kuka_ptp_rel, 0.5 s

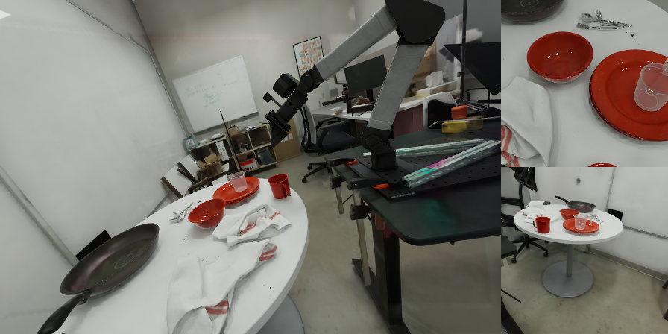R joints -27 67 47 -17 -24 -18, 318 -102 239, 84 2 -54, 4 -100 2, 34. Camera 280 567 391, 22 -93 -30, -94 -12 -30

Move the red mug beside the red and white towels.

PTP_REL {A1 -11.33, A2 7.58, A3 -5.15, A4 8.37, A5 -11.35, A6 -10.07}
